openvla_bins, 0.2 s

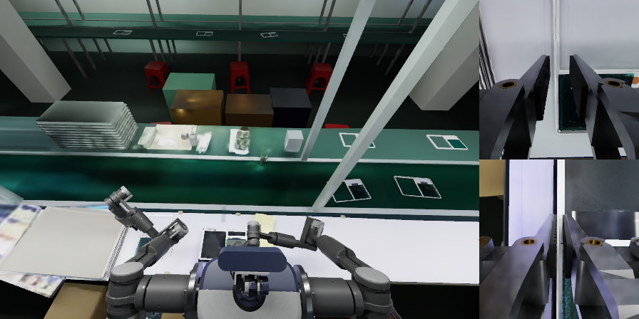R -94 551 1094, -46 56 69, 4 -77 64, 5. L -608 415 1190, 0 63 78, 100 1 -1, 19. Camera 1263, 1 -63 -77

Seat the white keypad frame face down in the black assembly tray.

128 132 130 128 128 128 0 128 128 128 128 128 128 71
